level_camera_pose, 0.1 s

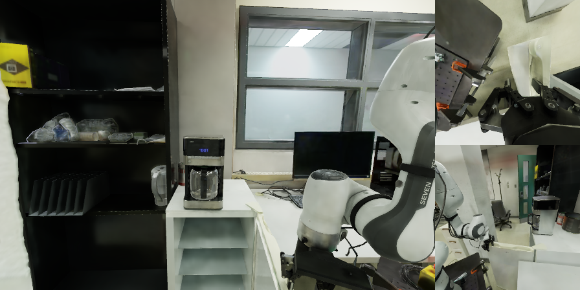R 239 458 414, -6 100 7, -96 -7 26, 60. Camera 443, 0 14 99, 100 -1 0
R560615354494600507404493526060

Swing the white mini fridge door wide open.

R561613354494600507403493525060
